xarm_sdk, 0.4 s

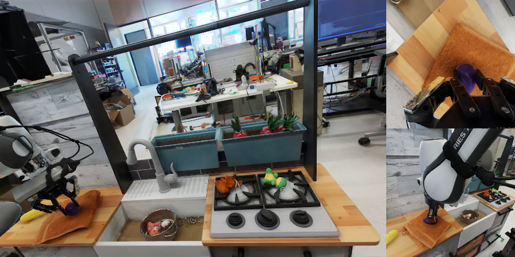R 626 259 53, 10 -8 -99, -79 60 -13, 36. Camera 236 -333 443, 90 25 -37, 18 -96 -21
arm.set_servo_cartesian([626.2, 258.8, 53.1, -172.4, -0.3, -127.0])
arm.set_gripper_position(343)

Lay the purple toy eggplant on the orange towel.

arm.set_servo_cartesian([624.3, 258.2, 54.4, -172.6, -0.3, -126.9])
arm.set_gripper_position(1)
